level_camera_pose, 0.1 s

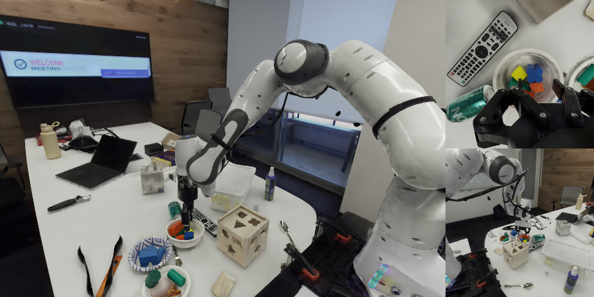R -116 570 685, 0 100 -8, -2 -8 -100, 59. Camera 669, 1 35 94, 100 -3 0
R471643421500600492498492400059

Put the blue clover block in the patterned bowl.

R471644421500599490504490401060
